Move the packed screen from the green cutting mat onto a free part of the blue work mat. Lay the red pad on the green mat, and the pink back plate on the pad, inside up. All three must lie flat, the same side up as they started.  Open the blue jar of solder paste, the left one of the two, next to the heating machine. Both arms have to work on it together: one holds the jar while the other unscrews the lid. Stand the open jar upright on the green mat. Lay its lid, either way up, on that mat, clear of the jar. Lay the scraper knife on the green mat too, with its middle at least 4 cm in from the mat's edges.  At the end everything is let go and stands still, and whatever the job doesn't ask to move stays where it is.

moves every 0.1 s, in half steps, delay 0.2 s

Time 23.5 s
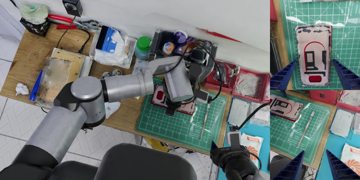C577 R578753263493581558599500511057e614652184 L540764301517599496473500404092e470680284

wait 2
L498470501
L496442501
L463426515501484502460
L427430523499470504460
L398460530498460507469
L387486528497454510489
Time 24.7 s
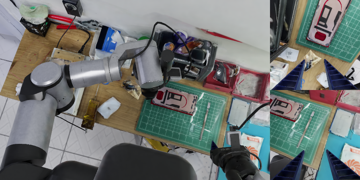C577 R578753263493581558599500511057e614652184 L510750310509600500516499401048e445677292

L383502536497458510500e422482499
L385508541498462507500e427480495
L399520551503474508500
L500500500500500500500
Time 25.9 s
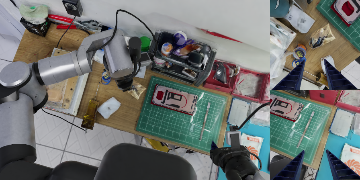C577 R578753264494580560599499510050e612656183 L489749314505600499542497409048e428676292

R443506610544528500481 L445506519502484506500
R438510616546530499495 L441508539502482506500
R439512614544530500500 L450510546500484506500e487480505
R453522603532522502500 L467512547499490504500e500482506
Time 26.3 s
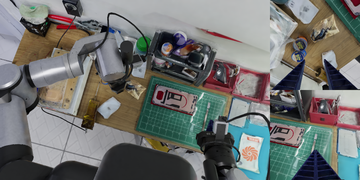C577 R570753284508559580600497492002e597687177 L481750314503600500548498412048e423676291

R466528594520514502500e396574554 L478512548
R487526580510508499500e438546559 L490508527
R495524567 L499502509
R500512538
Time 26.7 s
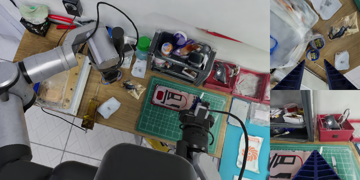C577 R561757305520541589597500478002e572709183 L474753323500600500553499415048e422674292

R498502513
hold
hold
hold
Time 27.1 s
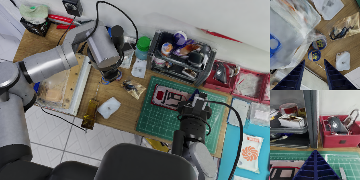C577 R561759311521541589597500477002e569712190 L474753323500600500554499416048e422674292

R499500509
R499500515
R500498519
R500498519
R505498520
R508500518
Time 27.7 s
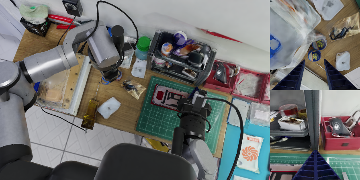C577 R561759314521541589597500477002e569713192 L475753323500600500553499416048e422674292

R508498518
R508498516
R508498516
R507498515
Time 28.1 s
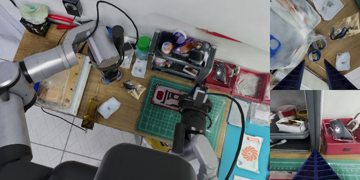C577 R562759318521541589597500477002e570713196 L475753323500600500553499416048e422674292

R506498513
R506498513
R505496509
R500500500500500500500
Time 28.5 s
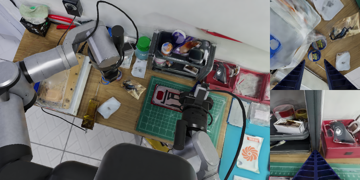C577 R563760320521541589597501477002e571713198 L475753323500600500553499416048e422674292

R500500500
hold
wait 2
R494490475 L497514497
R484482448 L494526496
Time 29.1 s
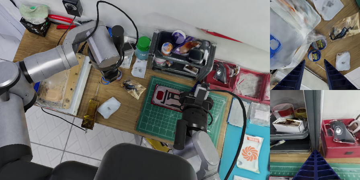C577 R563760320521542589597501477002e571713197 L475753323500600500553499416048e422674292

R467482414503484501540 L494534494
R451484394507468502540 L497534497
R445494381509456501540 L497522497500500500460
R439498381511448502521 L495508498500500500460
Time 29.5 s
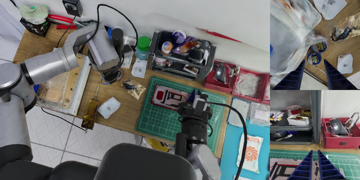C577 R559756308514539591599501484025e573709185 L474757323501600500553500415048e422675291

R445500381511444501509 L497502499500500500464
R452504385509448501500 L497502499500498500464
R480508429504472501500 L497502499500498500464
R479504425504470501500
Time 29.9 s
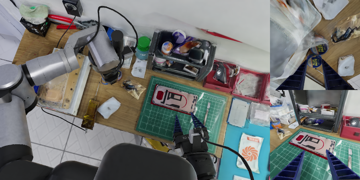C577 R545754284477530592597502524055e574698163 L474759323501600500553500415037e423676291

R456496403511454501500e501472472
R464504407509458501500
R471506427504468501500
R485504463503484501500
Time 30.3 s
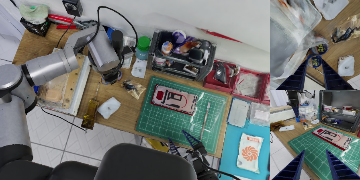C577 R537754267451524584586500550055e568693155 L474759323501600500553500415037e422676291

R498504488
hold
hold
hold
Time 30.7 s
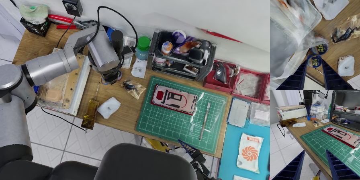C577 R535754260442522578580500559055e569691154 L474759323501600500553500415037e422676291

R498502505 L490478484
R494506508 L485454469
R491508511 L510432450
R489508510 L536424433500500500490
R489508510 L574454426502498499490
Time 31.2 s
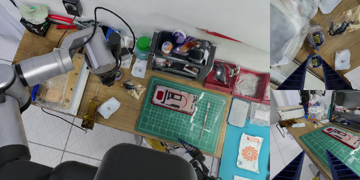C577 R534755261442522579581500559055e569692155 L473753318500600500555499416037e420675290

R489510510 L595488425502494499490
R487510513 L603504418500494500490e584510516
R487510513 L599502424501494502490e589500514
R487510513 L601502423501496502490
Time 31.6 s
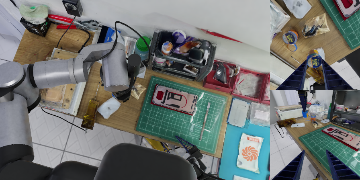C577 R532756264442522579581500559055e569694157 L488747302500600499559499419037e427675292

R487510513 L599504424501494502490
R487510513 L598504427502492499490
R489510510 L598504427502492499490e603490486
R489510510 L574524445e584486486
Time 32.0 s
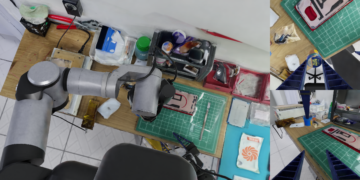C577 R530758266442522579581500559055e569697159 L509748286500600499563500423037e447677292

R489510510 L556542466503498501490
R489508510 L527548487
R491508510 L515544495
R494506506 L503528501
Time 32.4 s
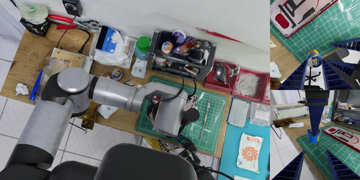C577 R528760269442522579581500559055e568699161 L523754275500600500566500424037e462678289

R496504501 L501510497e507492502
R497502499 L501504497e503490503
hold
hold
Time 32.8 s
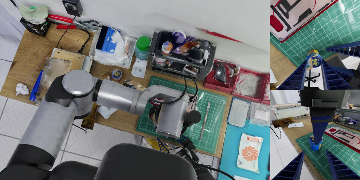C577 R528760270442522579581500559055e568700162 L524758275500600500566500425037e464679288

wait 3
R488504515
R479508530 L499502498
R473508539
R475510538
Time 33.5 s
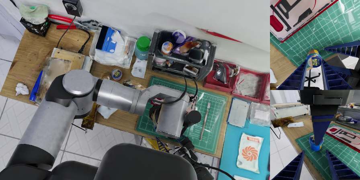C577 R526761272442522579581500559055e568701163 L524758275500600500566500425037e464678288

R484506522500500500460 Le503488503
R496502508500500500460 Le503488503
R500500500500500500460
R500500500500500500469
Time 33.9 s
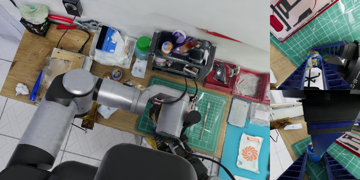C577 R522762278442522579581500559037e567704168 L524758275500600500566500425037e464677288

R500500500500500500469
R500500500500498500469
hold
hold
hold
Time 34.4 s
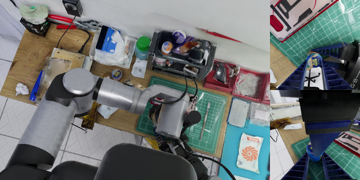C577 R522762278442522579581500559031e567704168 L524758275500600500566500425037e464677288

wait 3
L500502500500476500490
L500502500500450500490
L498502501500424500490
L497502499500408500490
L497500499500402500490
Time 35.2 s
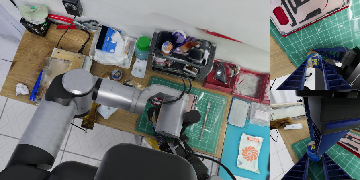C577 R522762278442522578580500560031e568704168 L524758275499600500584501445037e464678288

L500500500500500500490
L500500500500500500490
L499500503503476501490
L500500500500490500490
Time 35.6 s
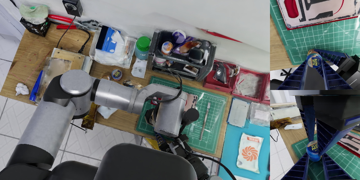C577 R522762278442522578580500560031e568704168 L524758275499600500592501461037e462679288

hold
hold
L501498502500484500490
L501498502499466498490
L501498502499450498490
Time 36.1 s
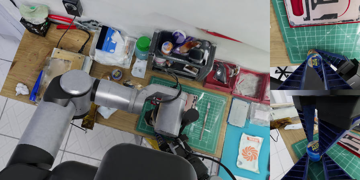C577 R522762278442522578580500560031e568704168 L524758275499600501595501470037e462680288

L500498500499440498490
L500498500500436500490
L498496501500434500490e491500503
L498496501500438500490e491496505
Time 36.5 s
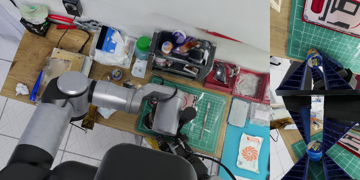C577 R522762278442522578580500560031e568704168 L524758275500600500600500509037e460682287

L498498501502442499490
L500498500502454499490
L499496498500466500490
L500490500500478500490
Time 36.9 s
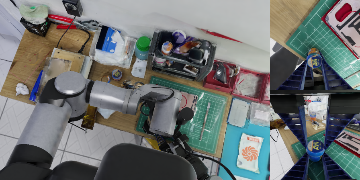C577 R522762278442522578580500560031e568704168 L523758275500600500586500552037e458683287

L498488501500488500490e500478513
L500484500e501470516
L500478500
L501484502
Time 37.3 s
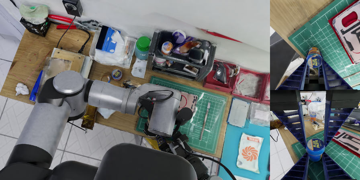C577 R522762278442522578580500560031e568704168 L523756275500600500577500564037e458682288

L501492504
L499498503
L501498502
hold
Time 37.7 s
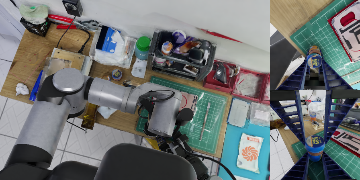C577 R522762278442522578580500560031e568704168 L523754275500600500577500564037e457680289

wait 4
R500500500500500500521 L486498520
R500500500500500500521 L471498539
R500500500500500500518 L464508550
L465518546
R513492481 L473532532
R527484461 L483542518
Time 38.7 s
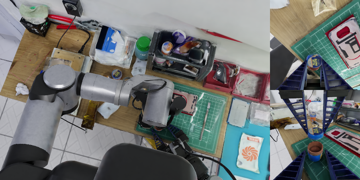C577 R522763278442522578580500560051e568704167 L518754283500600501577500563037e452679291

R534482452 L488548508
R533480455 L490546508
R519488475 L494528502
R506494492 L499512496
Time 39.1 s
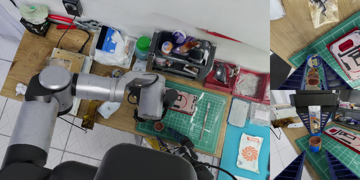C577 R528760270442522578580500560051e569700163 L515762287500600501577500564037e449681291

R498496501 L501504497
R498496501 L499504498
R498496501 L499504498
R498496501 L499504498
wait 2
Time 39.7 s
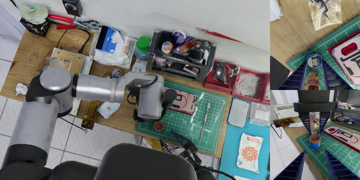C577 R529759268442523578580500560051e569698160 L514764288500600500577500564037e449682290

hold
R509486489 L500500500500500500516
R518472479 L500500500500500500516
R526466476 L500472500500500500514
R526464476 L498442501
R526464476 L480410509
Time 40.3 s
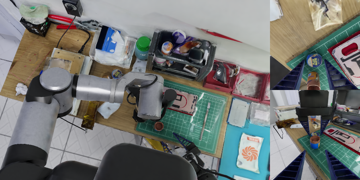C577 R532755266442522578580500560051e571694158 L514764287499600500577500564051e448681290

R523466475 L458398514
R514480487 L451416517
R505494496 L453440516
L471470508
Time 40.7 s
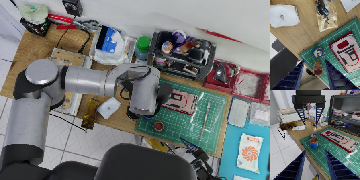C577 R536749261442522578580500560051e573688153 L508748289499600500577501564052e443675294

L493488504
L502496499
hold
hold
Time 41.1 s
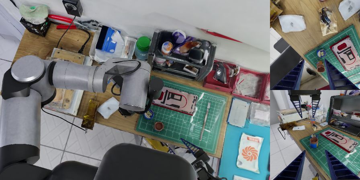C577 R536748261442522578580500560051e573688153 L503743290500600500577500564052e437672295

hold
hold
hold
hold
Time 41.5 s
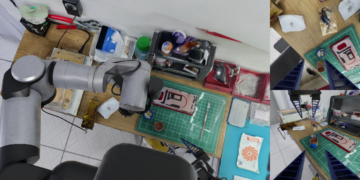C577 R537748261442522578580500560051e573688153 L503742290500600500577500564052e437671295

hold
hold
hold
hold
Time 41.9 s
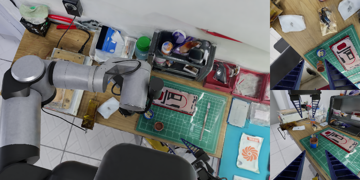C577 R537748261442522578580500560051e573688153 L503742290500600500577500564052e437671295

hold
hold
hold
hold
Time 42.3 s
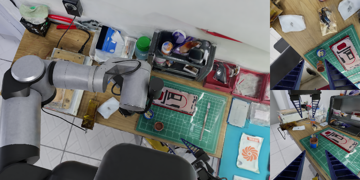C577 R537748261442522578580500560051e573688153 L503742290500600500577500564052e437671295

done
